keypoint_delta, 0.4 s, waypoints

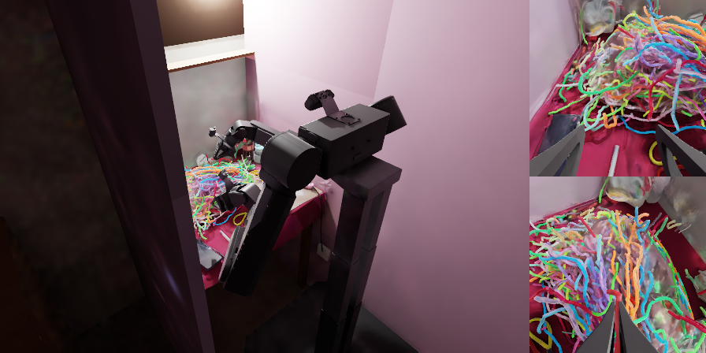R -214 735 1225, -66 74 -14, -23 -2 97, 4. L -171 773 976, -68 54 50, 61 2 79, 69. Camera 944, 0 56 83, 100 0 0

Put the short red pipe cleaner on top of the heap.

R457523493510509504512509495 L500500500502500503497500496
